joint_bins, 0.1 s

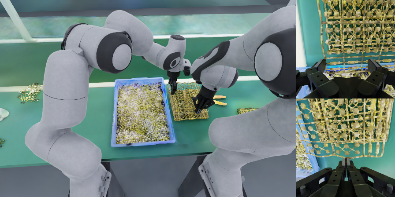R joints -11 -16 14 -166 25 133 -62, 270 -252 112, -26 24 -94, -6 -97 -23, 1. L joints -30 31 -14 -107 7 134 -2, 455 -139 97, -6 0 -100, -100 0 6, 85. Camera -236 50 858, 63 -4 -77, -7 -100 0

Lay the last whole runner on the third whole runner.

126 136 127 128 127 135 124 1 126 134 129 132 129 129 126 255
